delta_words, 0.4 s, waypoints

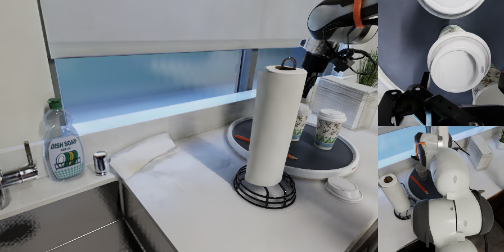R 405 246 821, -12 99 11, -64 1 -76, 84. Camera 416, 2 41 91, 100 -5 0

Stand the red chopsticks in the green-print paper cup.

R left 59 up 10 near 74 tipaway 11 cw 1 tipleft 13 close 38
